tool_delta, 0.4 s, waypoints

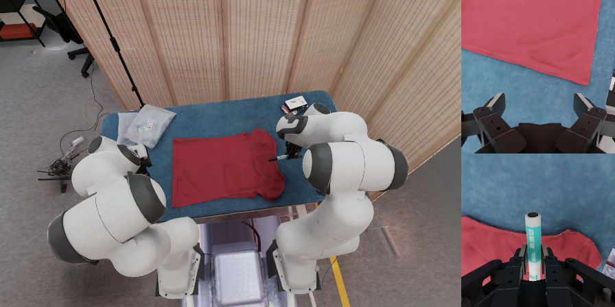R 272 1040 605, -20 98 -5, 23 0 -97, 17. L -362 1007 489, 31 94 12, 39 -1 -92, 85. Camera 1167, -1 86 51, 100 1 0

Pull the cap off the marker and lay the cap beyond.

R341478530500500500483 L570492506496497512501
